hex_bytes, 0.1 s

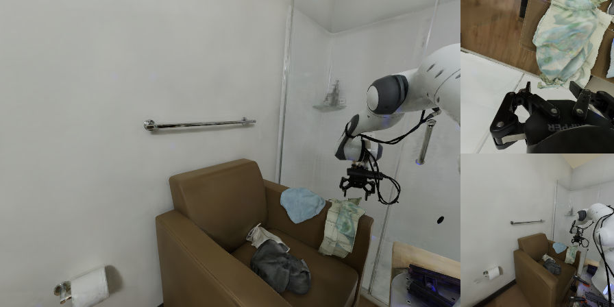R 654 432 888, 0 100 1, -89 0 45, 88. Camera 400, 0 21 98, 100 0 0

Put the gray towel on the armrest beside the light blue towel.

805805791800800800000
